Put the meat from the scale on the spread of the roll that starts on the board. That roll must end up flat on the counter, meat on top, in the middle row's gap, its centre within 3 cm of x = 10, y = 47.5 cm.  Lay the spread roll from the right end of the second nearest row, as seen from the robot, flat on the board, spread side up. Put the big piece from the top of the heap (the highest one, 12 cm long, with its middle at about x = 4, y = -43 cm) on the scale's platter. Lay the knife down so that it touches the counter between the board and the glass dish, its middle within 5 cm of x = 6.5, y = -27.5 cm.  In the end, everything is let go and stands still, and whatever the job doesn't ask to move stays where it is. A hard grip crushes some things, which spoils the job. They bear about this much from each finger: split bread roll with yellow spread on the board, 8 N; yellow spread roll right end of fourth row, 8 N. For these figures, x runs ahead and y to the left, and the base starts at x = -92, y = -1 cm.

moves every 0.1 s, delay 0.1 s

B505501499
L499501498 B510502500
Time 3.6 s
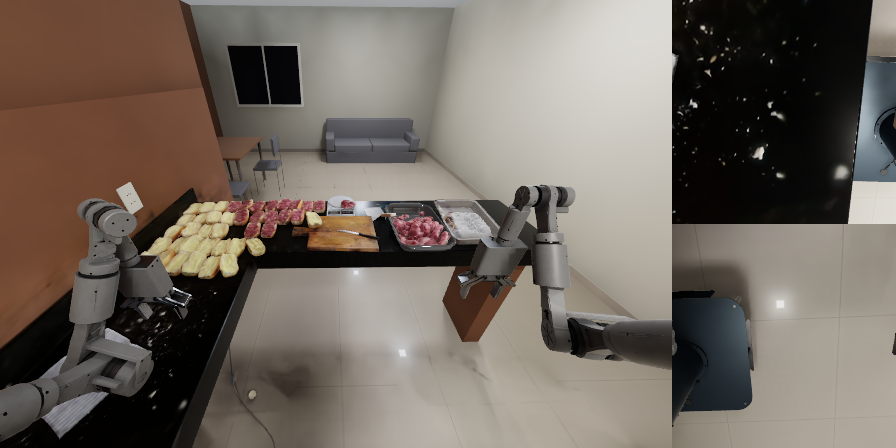C534 R607638363501600499600499498080e617608317 L391635344498600503600502503083e386614306 E500534

L498501498 B515502501
B517503501
B518503501
B518503501
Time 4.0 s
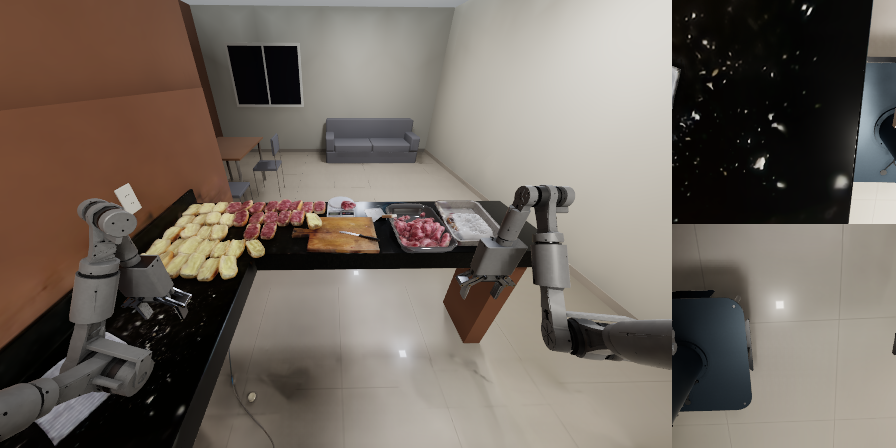C533 R606639362501600499600499498080e617609315 L390637343498600503600502502082e386616305 E500534

B518503501
B518503501
B518503501
B518503500
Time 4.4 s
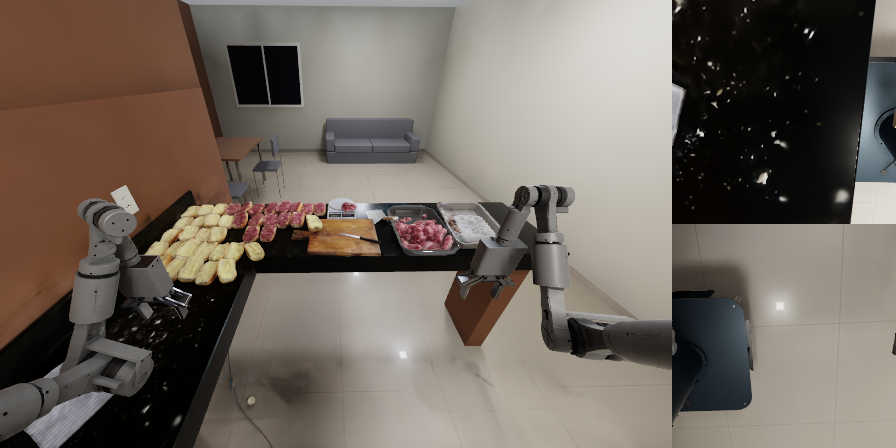C533 R605640363501600499600499498080e616610316 L389637345498600503600502502082e385616306 E500534

B518504501
B518504501
B518504501
B518503501
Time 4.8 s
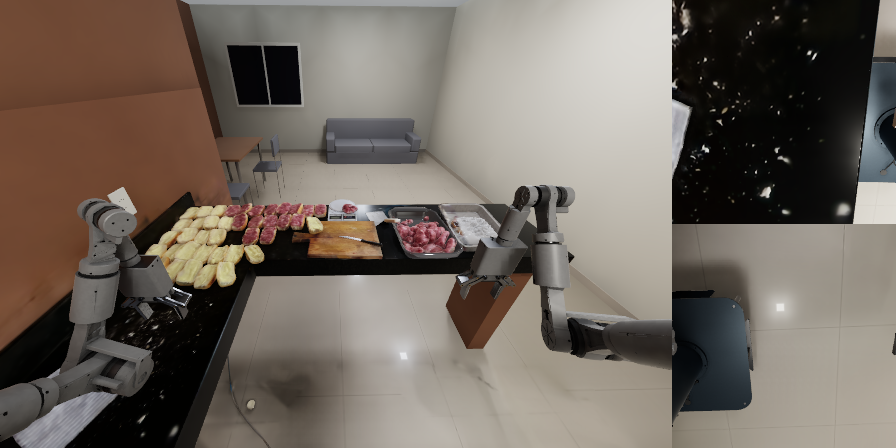C533 R603636367501600499600499498080e614606320 L387634348498600503600502503082e383613309 E500534

B518503501
B518503501
B518503501
B518503501
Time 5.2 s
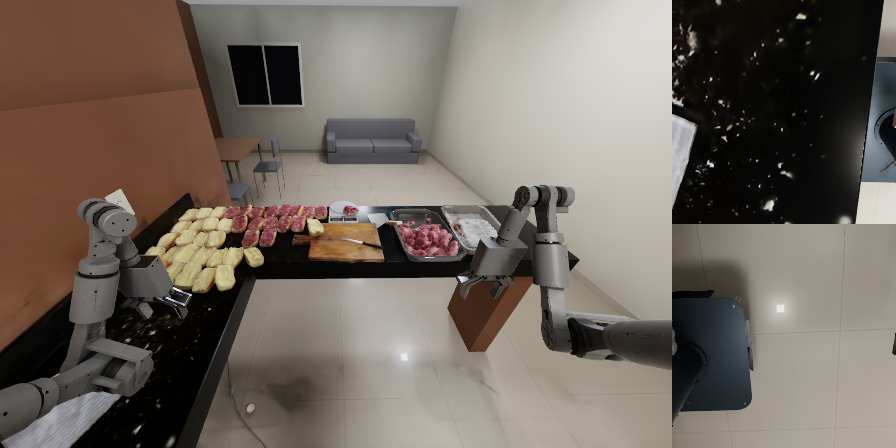C533 R605642360501600499600499497080e615612313 L388640343498600503600502502082e384619305 E500534

B518503501
B517504501
B517504501
B517504501
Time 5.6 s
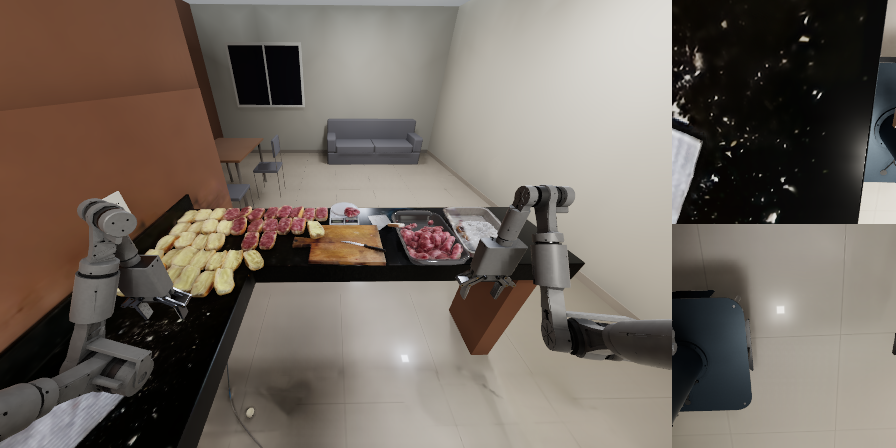C533 R606639359501600499600499497080e616609312 L389637342498600503600502502082e385616304 E500534

B518503501
B518503501
B518503501
B518503501
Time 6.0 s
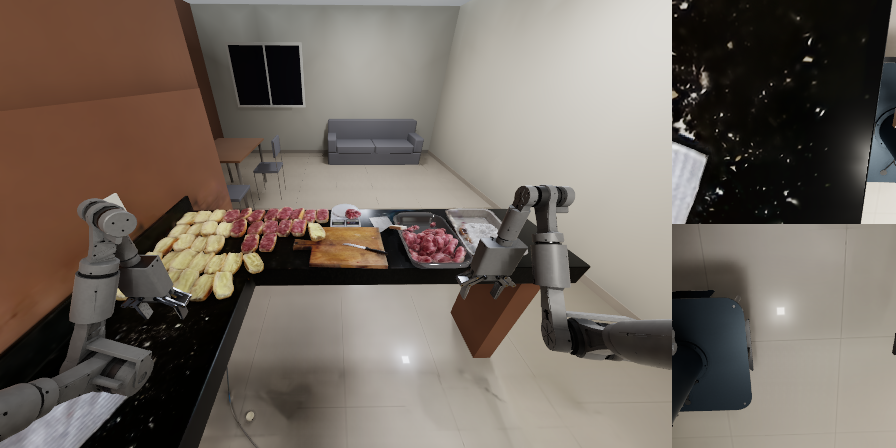C533 R604637359501600499600499497080e614607312 L388635342498600503600502501082e383614304 E500534

B518503501
B518503501
B518503501
B518504501
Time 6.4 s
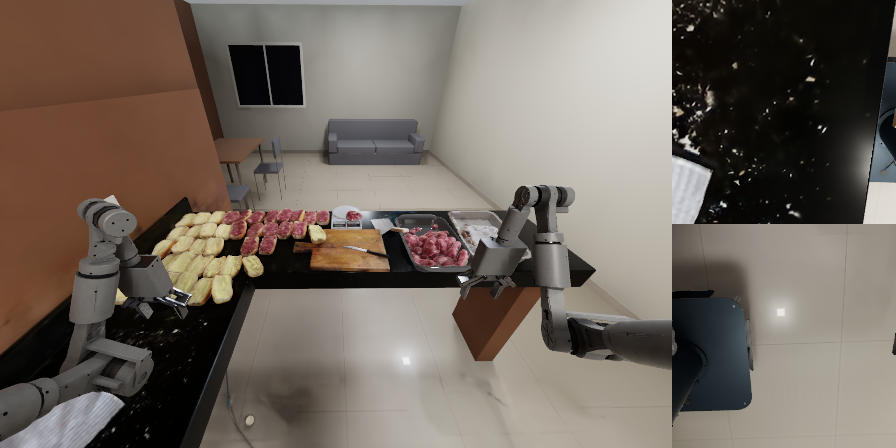C534 R603638360501600499600499499080e614608313 L387636341498600503600502503082e383615302 E500534

B518504501
B518504502
B518503502
B518503501
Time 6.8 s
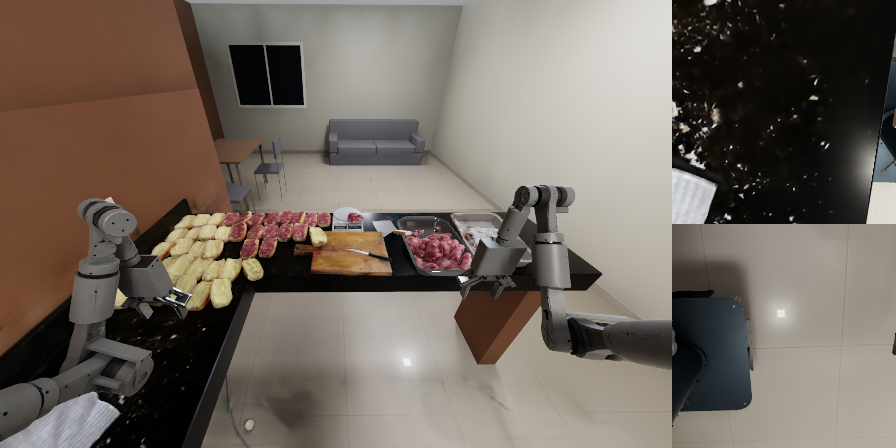C534 R605638362501600499600499498080e616608315 L389636344498600503600502502082e385615305 E500534

B518503501
B518503501
B518503501
B518503501
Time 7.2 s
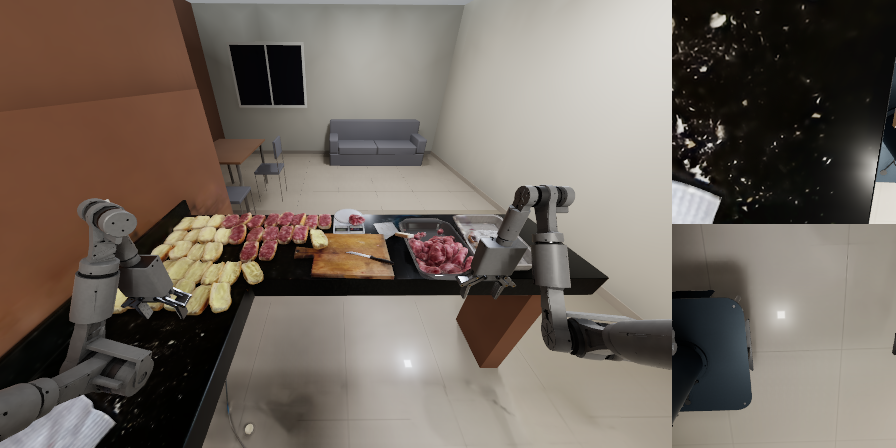C533 R604640366501600499600499500080e615610319 L388637344498600503600502504082e385616306 E500534

B517504501
B517504501
B517504501
B518503501
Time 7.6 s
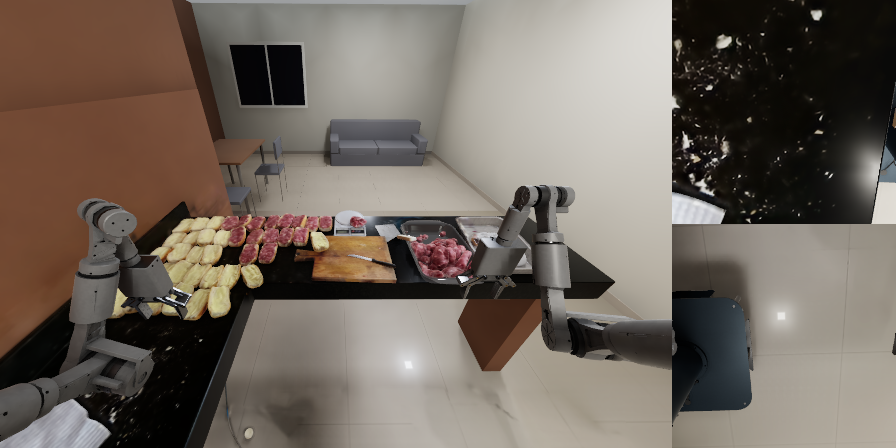C533 R605637358501600499600499499080e616607312 L389634339498600503600502503082e385613301 E500534

B518503501
B518503501
B518503501
B518503501
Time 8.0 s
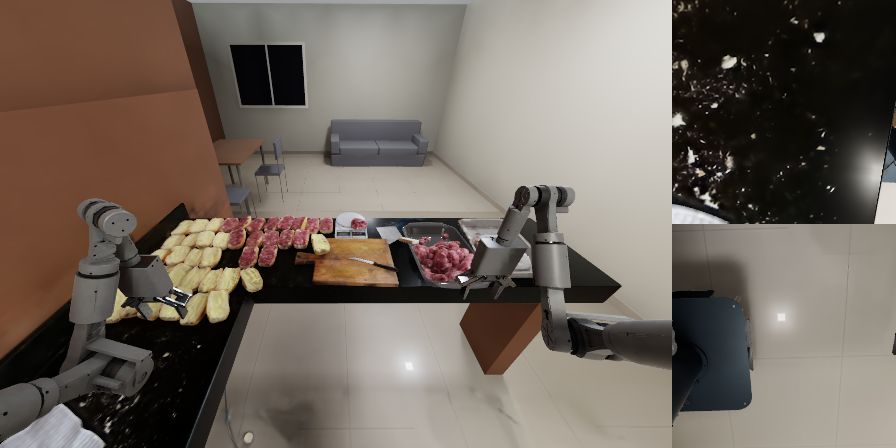C534 R601640362501600499600499497080e611610316 L385638345498600503600502502082e380617307 E500534

B518503501
B518503501
B518504502
B518504502
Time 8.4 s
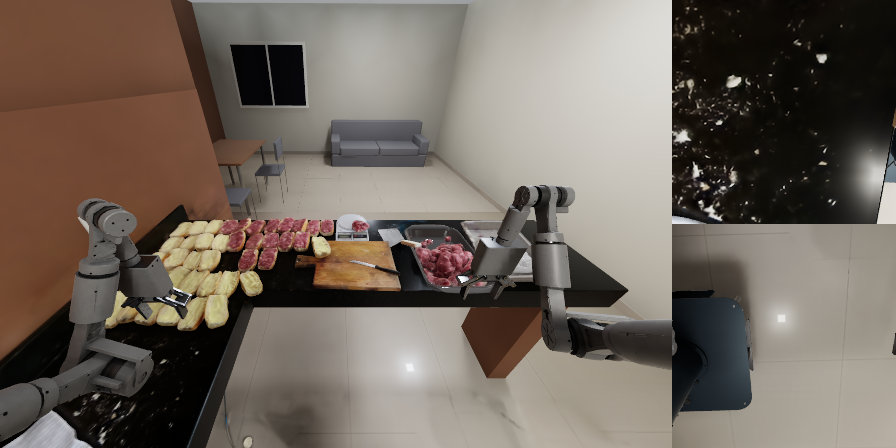C533 R609639360501600499600499498080e620609314 L393636341498600503600502503082e389615302 E500534

B518504501
B518503501
B518503501
B518503501
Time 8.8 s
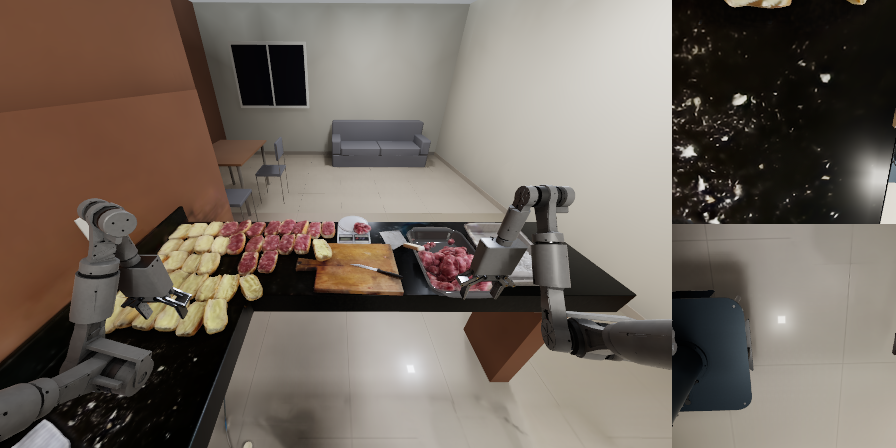C534 R607642362501600499600499498080e617612315 L390639344498600503600502502082e386618305 E500534

B518503501
B518503501
B518503501
B518504501
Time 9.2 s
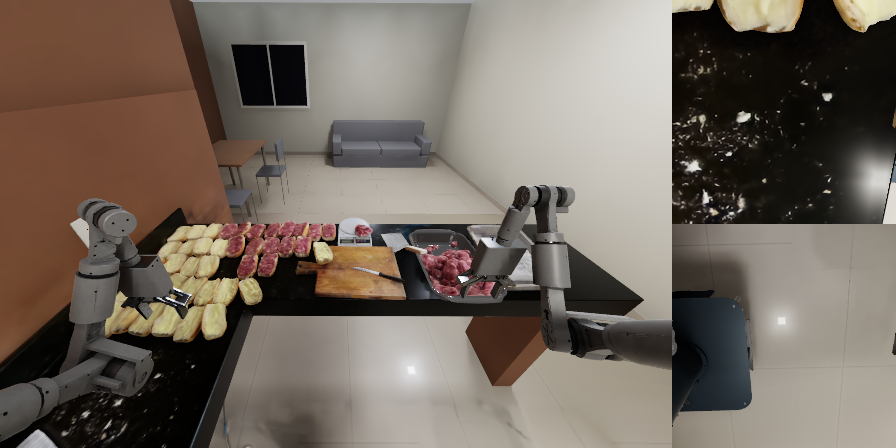C533 R607640361501600499600499498080e617610314 L390638342498600503600502502082e386617304 E500534

B518504501
B518504501
B518503501
B518503501
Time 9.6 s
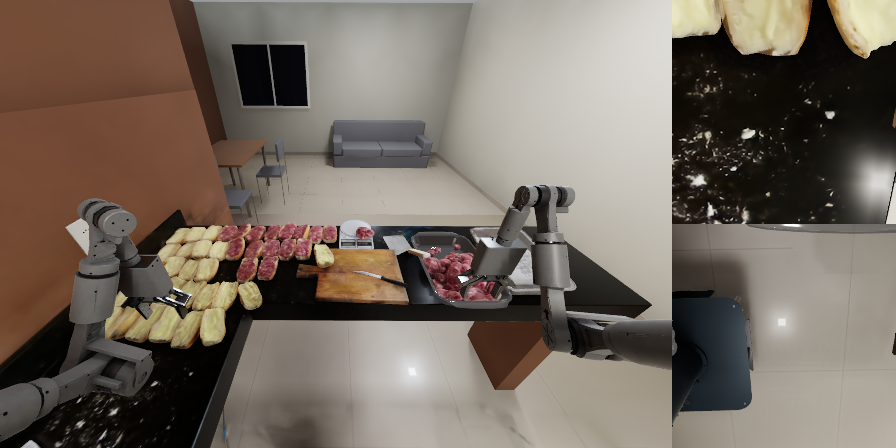C534 R603645362501600499600499497080e613615315 L386642346498600503600502501082e382621307 E500534

B517503501
B517503501
B517503501
B518503501
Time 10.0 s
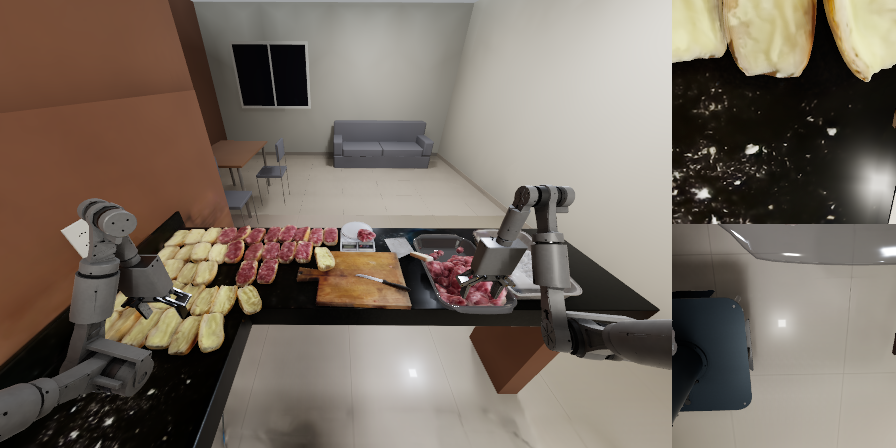C533 R606638363501600499600499498080e616608316 L389636343498600503600502503082e385615305 E500534

B518504501
B518504501
B518504501
B518503501
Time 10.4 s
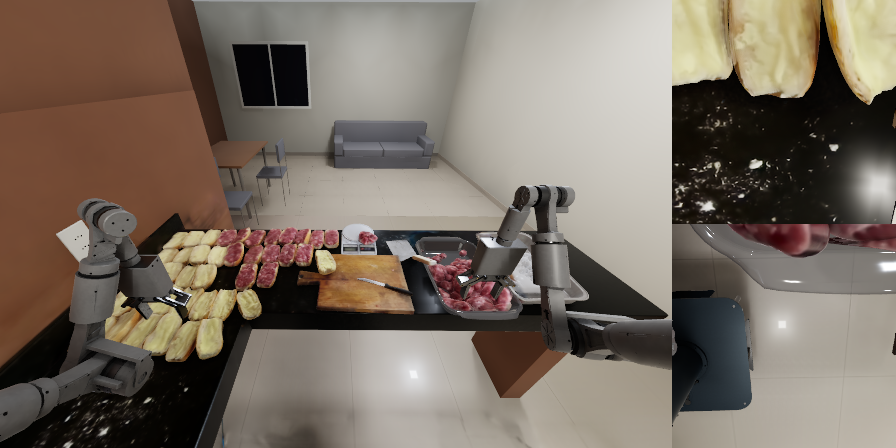C533 R609639362501600499600499499080e619609315 L393636342498600503600502503082e389615303 E500534

B518503501
B518503502
B518503501
B518503501
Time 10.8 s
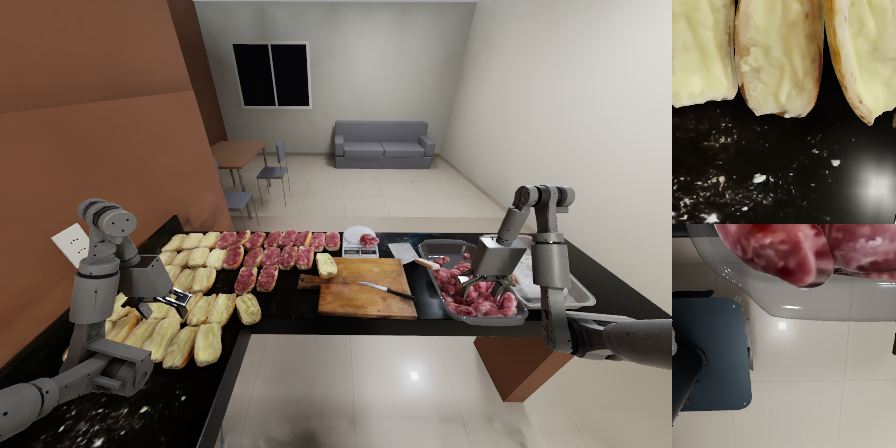C533 R605640362501600499600499498080e616610315 L389638343498600503600502502082e385617305 E500534

B518503501
B518503501
B518504501
B518504501
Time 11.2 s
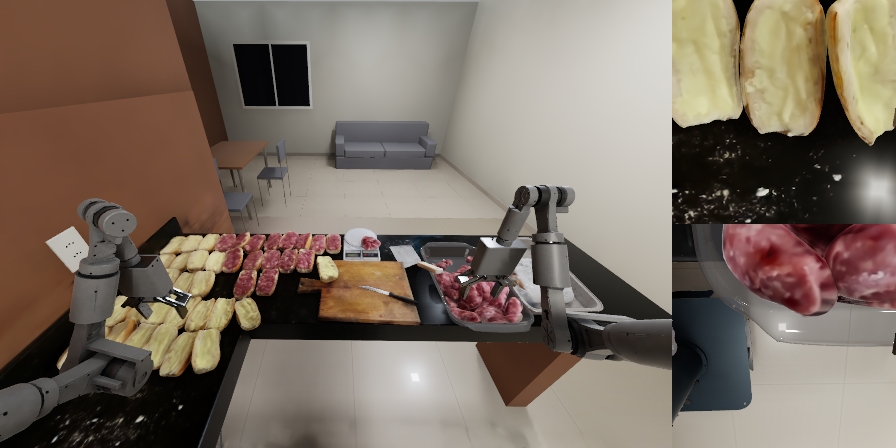C534 R604636361501600499600499498080e615606314 L388634342498600503600502503082e384613304 E500534

B518504501
B518503501
B518503502
B518503502
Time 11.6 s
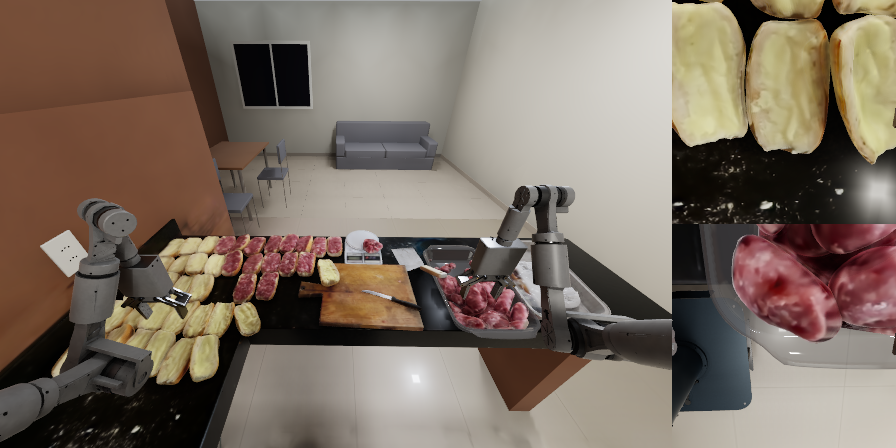C534 R607639361501600499600499498080e618609315 L391637343498600503600502502082e387616304 E500534

B518503501
B518503501
B517503501
B517504501
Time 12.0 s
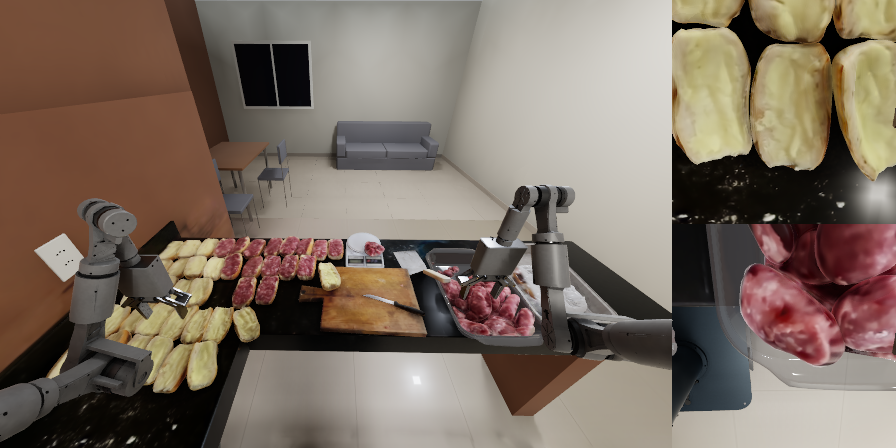C533 R605635364501600499600499498080e616605317 L389633345498600503600502503082e385612306 E500534

B517504501
B518504501
B518503501
B518503501
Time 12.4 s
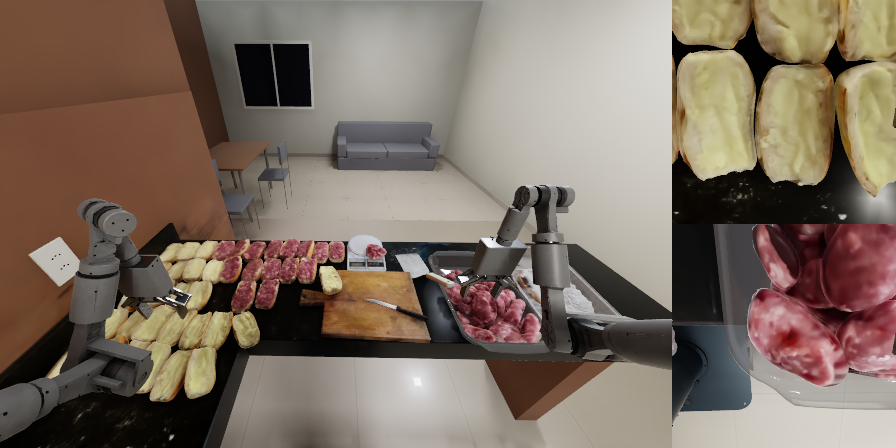C533 R604636364501600499600499497080e614606317 L388634347498600503600502502082e383613308 E500534

B518503501
B518503501
B518503501
B518503501
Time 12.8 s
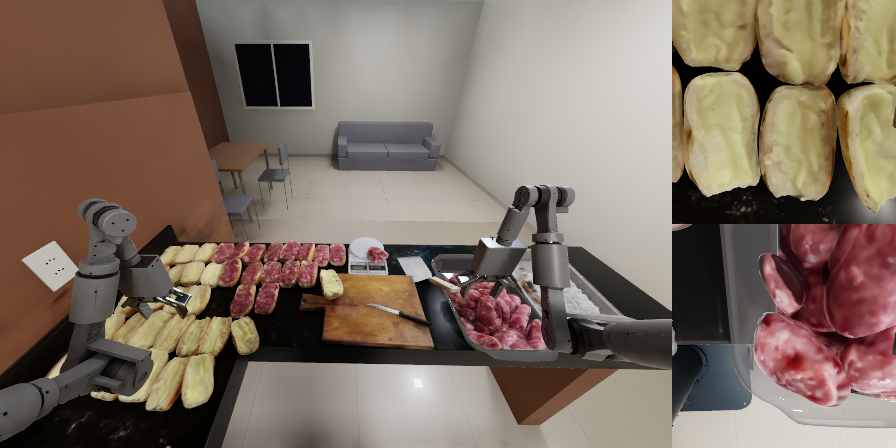C533 R605640363501600499600499496080e615610316 L389638348498600503600502501082e384617310 E500534

B518504501
B518504501
B518504501
B518503502
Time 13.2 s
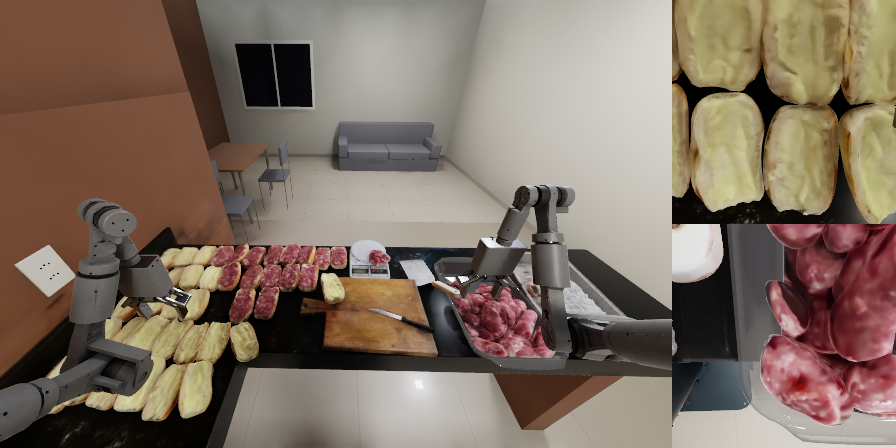C533 R609636364501600499600499498080e620606317 L393633345498600503600502503082e389612306 E500534

B518503502
B518503501
B518503501
B518503501
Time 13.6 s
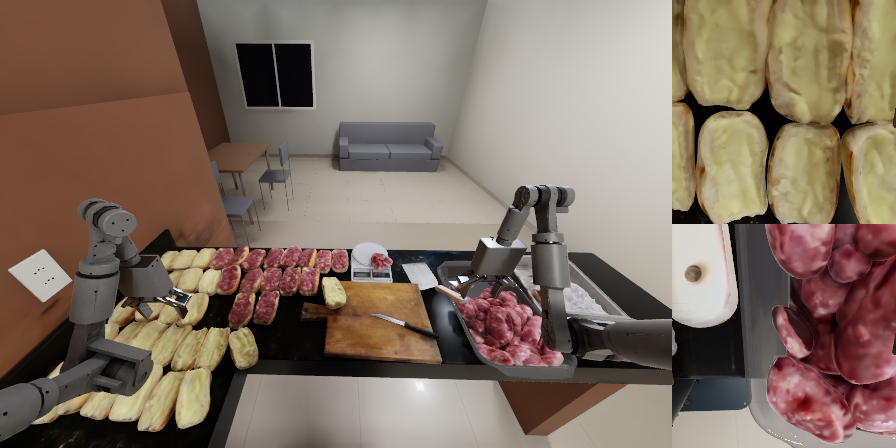C534 R600637362501600499600499498080e611606316 L384634344498600503600502502082e380613305 E500534

B518503501
B518503501
B518504501
B518504501
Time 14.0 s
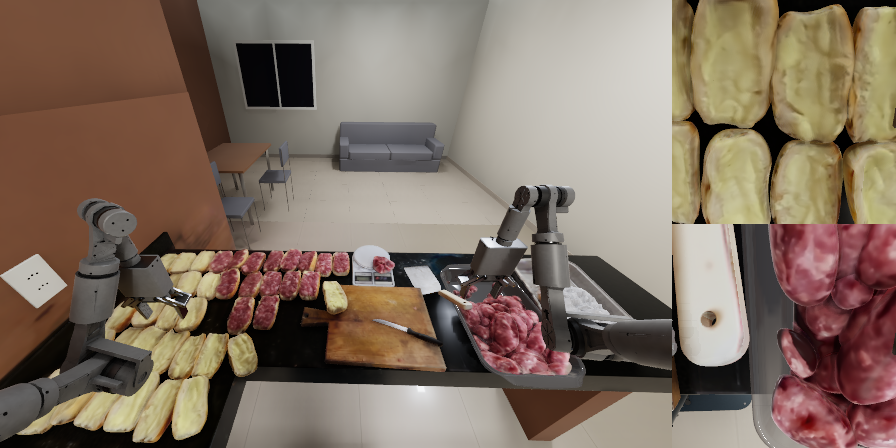C533 R609638363501600499600499498080e620608316 L393635345498600503600502502082e389614307 E500534

B518504501
B518503501
B518503501
B518503501
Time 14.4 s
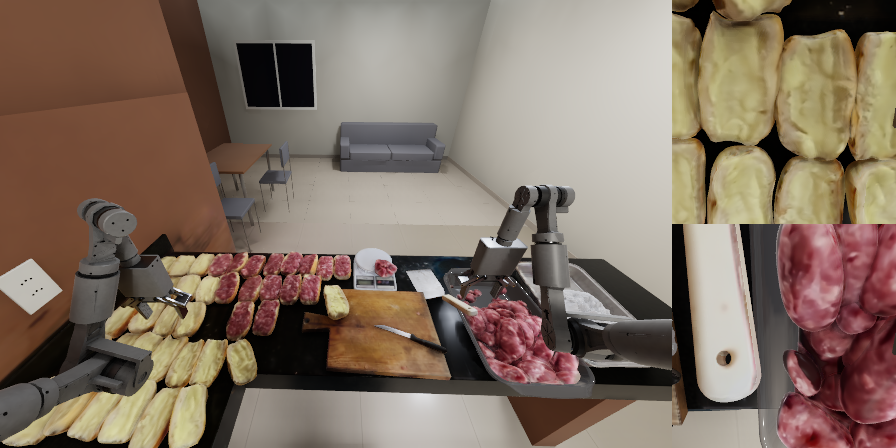C534 R607635362501600499600499499080e617605315 L390633341498600503600502503082e387612302 E500534

B518503501
B518503501
B518503501
B513503501
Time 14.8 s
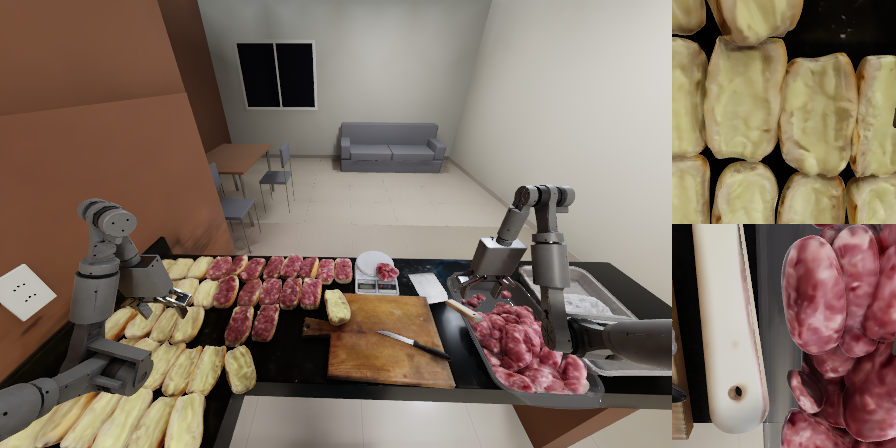C534 R605639360501600499600499498080e616609313 L389636341498600503600502502082e385615303 E500534

B508502501
hold
hold
hold
